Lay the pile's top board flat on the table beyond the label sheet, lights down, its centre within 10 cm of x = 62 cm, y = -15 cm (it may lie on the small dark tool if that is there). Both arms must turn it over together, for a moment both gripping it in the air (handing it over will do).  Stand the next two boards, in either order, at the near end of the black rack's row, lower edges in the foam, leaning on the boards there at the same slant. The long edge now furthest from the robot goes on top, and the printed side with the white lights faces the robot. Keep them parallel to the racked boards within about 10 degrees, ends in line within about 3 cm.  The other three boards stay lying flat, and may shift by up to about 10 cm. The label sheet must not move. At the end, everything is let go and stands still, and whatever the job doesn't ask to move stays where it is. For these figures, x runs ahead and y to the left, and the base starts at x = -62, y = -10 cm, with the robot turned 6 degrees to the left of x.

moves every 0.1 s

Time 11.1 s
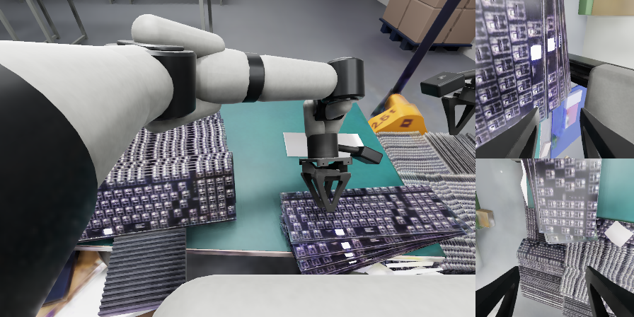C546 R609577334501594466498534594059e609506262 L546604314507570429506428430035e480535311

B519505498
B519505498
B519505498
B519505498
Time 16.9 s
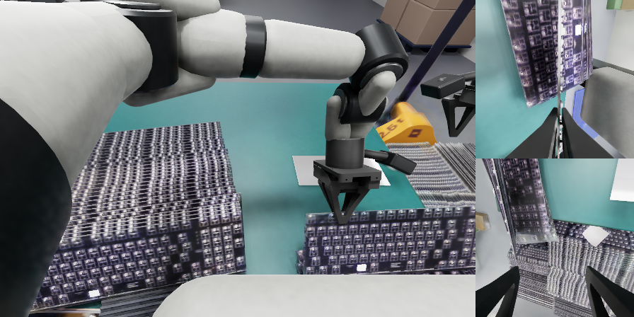C546 R606572331500594465499535594059e602499260 L544591300504582443506442418004e474520307

R500498502 L491479529510502501500e501460485
R499497503 L492480535511503500496e504459482
R495503498 L489482539511502501496
R489505496 L488484541510502501496
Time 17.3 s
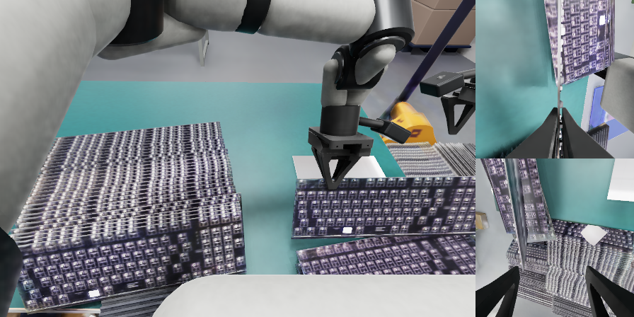C546 R606571332501594466498534594059e601498261 L541583313503589455503455411004e475507301

R485510494 L489486536509502501496
R482515493e492493500 L492486531508501500496
R488521491e493495501 L495490521505501500496
R492521492 L495494514503501500496
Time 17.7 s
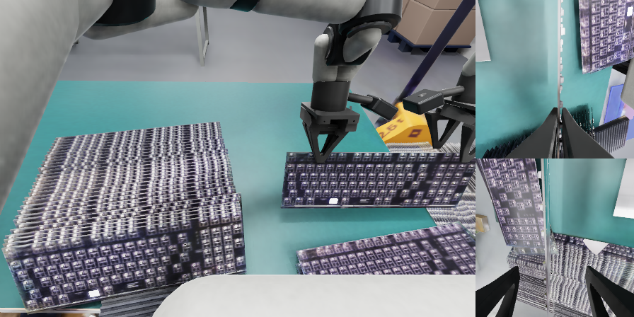C546 R600578329501594466498534594059e600497261 L538579326501593464501464407004e475502299

R496517494 L497497506
R500518491 L499497502
R503510495 L499498501
R503506496 L499498501
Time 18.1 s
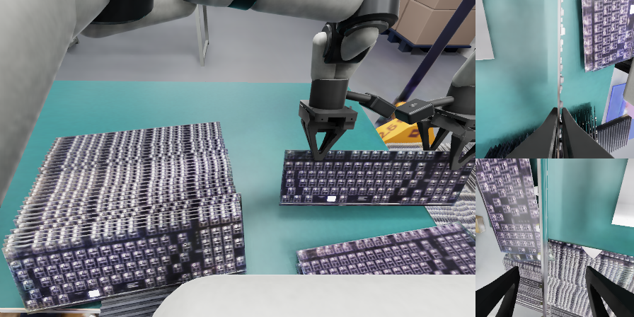C546 R598582328501594467497533594059e600497261 L537579326501594465501465406004e475502298

R503503497 L500498501
R503503497
R503503497
R502500499
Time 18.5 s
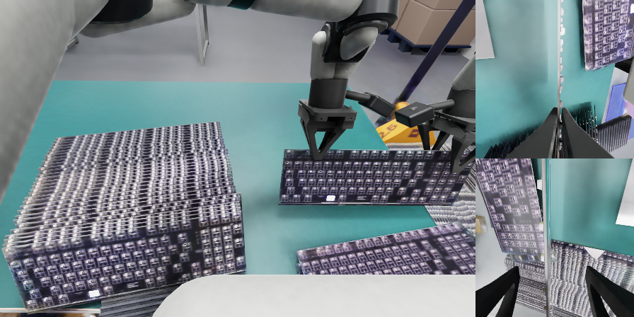C546 R599583327501594466498534594059e600497261 L537579327501594465501465406004e475502298

hold
hold
hold
hold
hold
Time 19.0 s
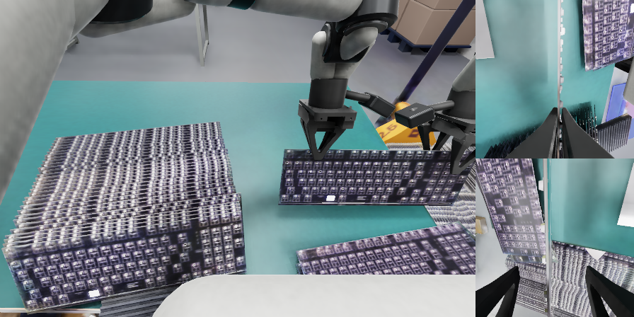C546 R599584327500594465498535594059e600497261 L537579327501594465501465406004e475502298

R500500502502500500460 L500500502501500500496
R500500505503500500460 L500500504502500500496
R499499509505500500460 L499501509505500500496
R499500514507500500476 L499501514507500500496
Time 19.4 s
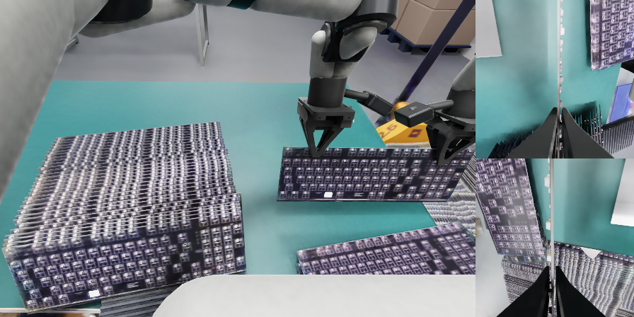C546 R598584329500595470498530595005e600497261 L536579329501595469501469405004e475502298

R500501521510500500495 L499501518509500500496
R500500526512500500500 L500501522511500500496
R500499533515500499500 L500502528514500499496
R501500537516500499500 L500502532517500499496
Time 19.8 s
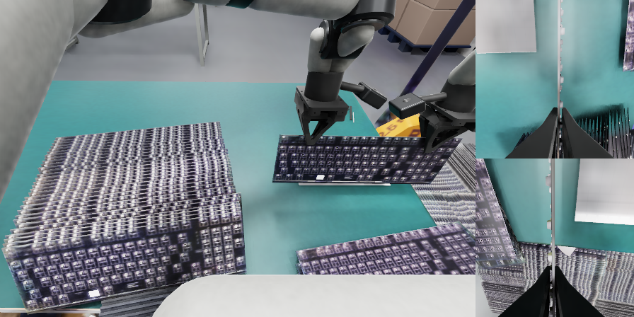C546 R598584340500599487499513599004e600498262 L536579340501599487501487401004e474502299

R500501540518500499496 L500503535518500499496
R499502541519500499496 L499505536518501500496
R500502541519500499496 L500506536518501500496
R500501543519500498496 L500506537519500499496
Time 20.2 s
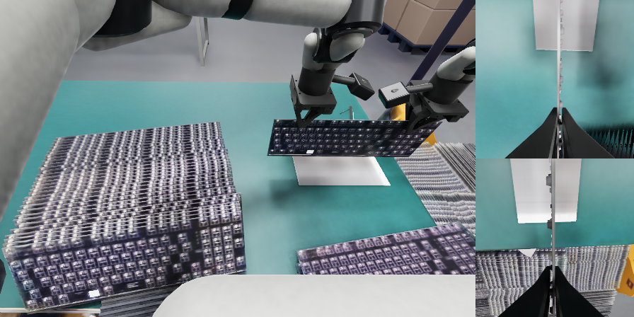C546 R597585356500599514499486599004e600500266 L535580355501599514500514401004e473505301

R501504542519500498496 L500509537519500499496e495520511
R500506542519500499496 L499511537518500499496
R499510541519500499496 L498514536518500500496
R499512541519500499496 L498516536518500500496
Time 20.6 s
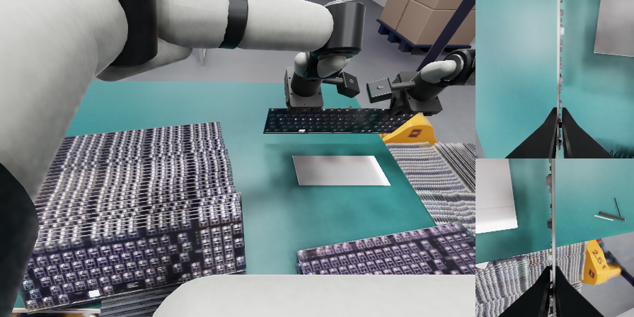C546 R596587374501591541499459591004e600505272 L534584372502591541501541409004e471514304

R498515542519500499496 L498519537518500500496
R497519541518500500496 L497521537518500500496
R496521540518501500496 L497524537518500500496
R496521540518501500496 L497524537518501500496
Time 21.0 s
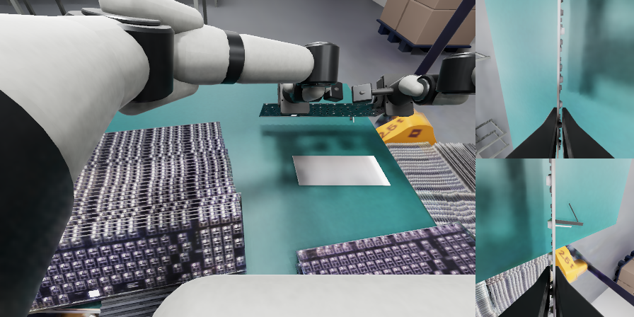C546 R595593391501576565500435576004e598514282 L533590389503577564500564423004e473525308

R496521541518500499496 L496524537518500500496
R495521542519500499496 L496524537518500500496
R496521538517500500496e490542524 L498525533516500500496
R496521534514500500496e487542522 L499525529514500500496
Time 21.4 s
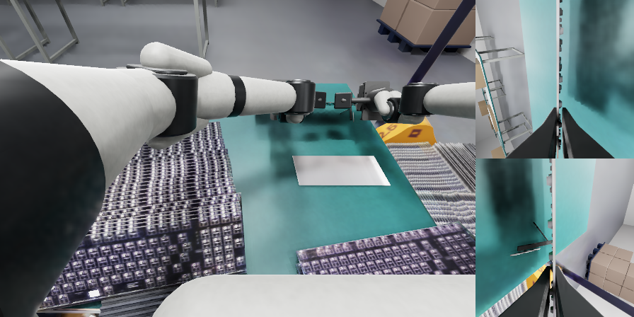C546 R592601408501558581500419558004e593529293 L530599405502558582499582442004e477538309

R500521526510500500496 L501523522510500500496
R501516522508500499496 L502520518508500499496
R502509514505500499496 L503513510504500499496e512518499
R502506506 L503509503
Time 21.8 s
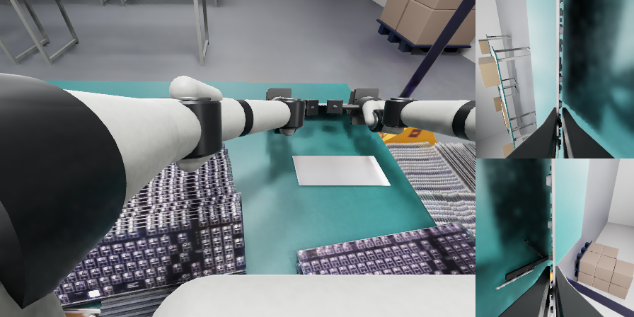C546 R591607415501551586500414551004e588540299 L529605412503550587500587450004e483546309

R502501502 L505505499
R503497502 L504502499
R503497501 L503500499
R503497501 L503500499
R503497501 L503500499
R502497501 L503500499
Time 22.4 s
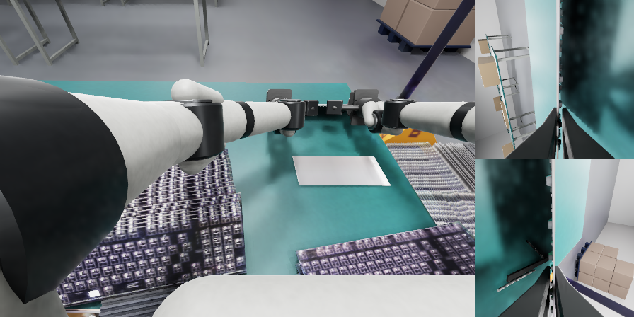C546 R592608415501551586500414551004e587540299 L530606412502550587500587450004e484546309

R502498501 L502501499
R501498501 L502500499
R501498501
R501498501 L502500499
L502500499
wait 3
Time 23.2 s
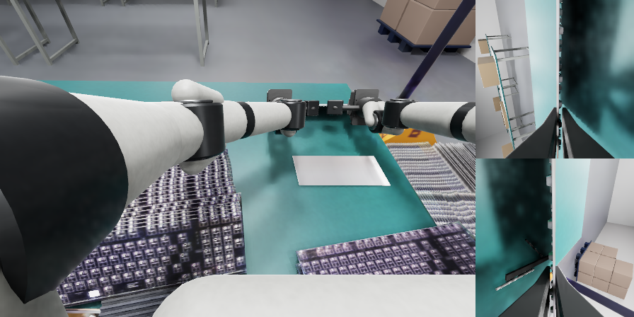C546 R592607415501550586500414550004e587540299 L530606412502550587500587450004e484547309

R500499501500501500540 L500501500500500500540
R500500501500501500540 L500502500500500500540
R500501498500500500540 L500502501500500500540
R497503495499499500540 L499500502500500501540
